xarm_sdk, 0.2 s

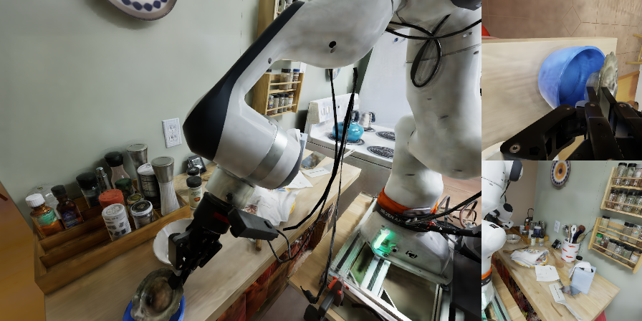R 245 568 106, -3 68 -74, -1 74 68, 10. Camera 21 644 473, 62 -63 -46, -70 -72 4
arm.set_servo_cartesian([245.4, 567.8, 105.8, 137.4, -0.9, -178.1])
arm.set_gripper_position(96)

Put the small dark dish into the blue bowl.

arm.set_servo_cartesian([252.4, 580.3, 77.0, 139.0, -0.2, -179.2])
arm.set_gripper_position(0)
